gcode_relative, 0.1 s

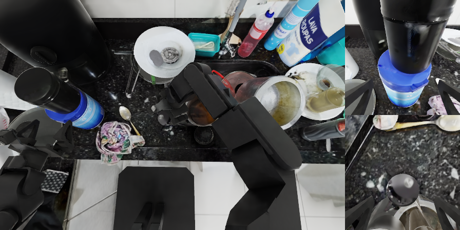R 444 -114 57, -21 36 -91, 85 52 1, 92. L 371 222 182, 94 -1 -34, -1 -100 1, 99. Camera 283 -146 624, 26 2 -97, 1 -100 -1

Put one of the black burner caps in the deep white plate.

T1 G91 G1 X0.9 Y4.9 Z-4.6 A1.4 B-0.1 C-0.8 S91.9
